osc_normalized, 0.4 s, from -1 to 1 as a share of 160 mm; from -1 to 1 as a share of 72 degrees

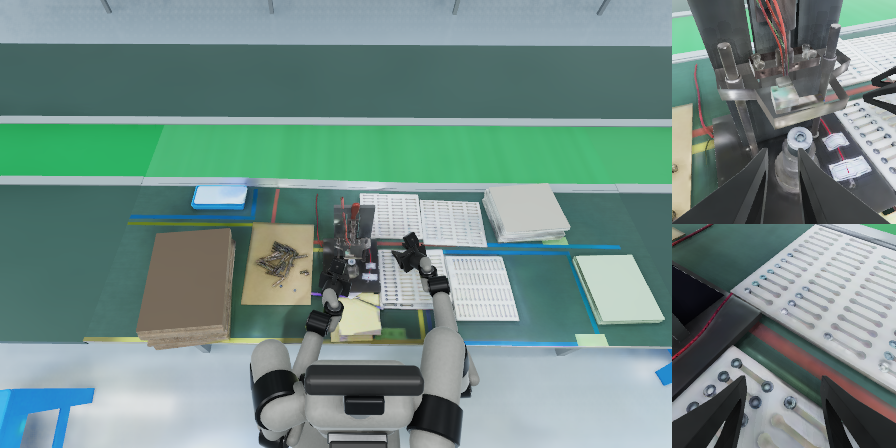R 550 -185 49, 70 51 -50, 59 -81 0, 50. L 431 25 140, 89 -30 -35, -33 -94 -1, 20. Camera -93 40 1238, 53 1 -85, 1 -100 0

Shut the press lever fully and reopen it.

[-0.089, 0.134, 0.676, 0.006, 0.039, 0.202, -0.22, -0.190, 0.545, -0.209, 0.011, 0.059, 0.040, 0.51]
